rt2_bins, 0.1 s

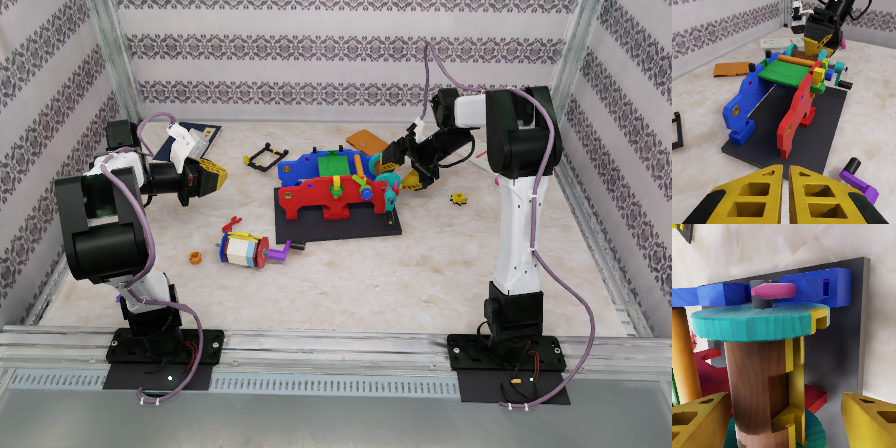R 399 -121 88, 11 69 -72, 4 -72 -69, 58. L 267 225 188, 49 -82 -30, -86 -51 0, 0. Camera -534 -14 820, 73 2 -69, 2 -100 0

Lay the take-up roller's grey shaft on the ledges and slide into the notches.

0 130 127 129 128 127 127 96 128 128 128 128 128 128 255
